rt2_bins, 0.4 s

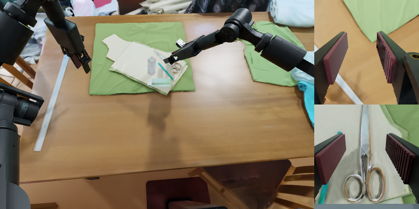R 668 80 55, 44 40 -81, 68 -74 0, 52. L 559 459 142, 1 1 -100, -56 -83 -2, 38. Camera 74 215 755, 44 -7 -90, -7 -100 4

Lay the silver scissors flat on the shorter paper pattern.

0 128 128 133 127 128 128 87 128 128 128 128 128 128 136
